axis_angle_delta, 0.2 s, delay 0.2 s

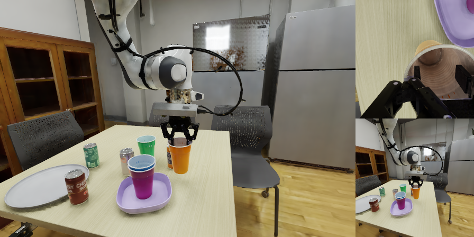R 577 -187 148, 1 0 -100, 0 100 0, 52. Camera 1 -323 420, 94 23 -26, 23 -97 -3

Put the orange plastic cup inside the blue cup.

position: -1.0 0.1 0.9; rotation: -0.35 0.87 0.36 1.3; gripper: 5.3
